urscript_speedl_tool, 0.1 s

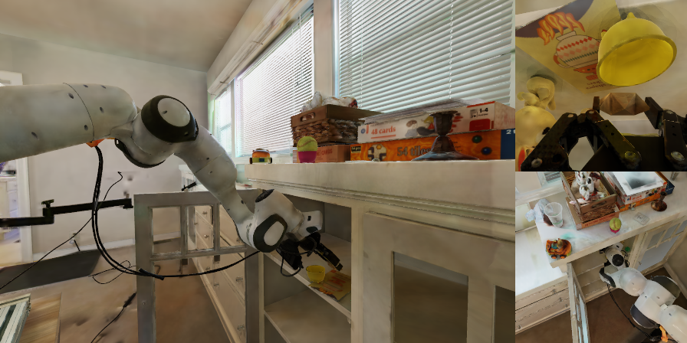R 248 341 693, 68 71 19, -28 1 96, 60. Camera 388, 0 4 100, 100 2 0

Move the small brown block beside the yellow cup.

speedl(in_tool([0.045, 0.011, 0.046, -0.02, 0.13, -0.03]), a=5)
rq_move(197)
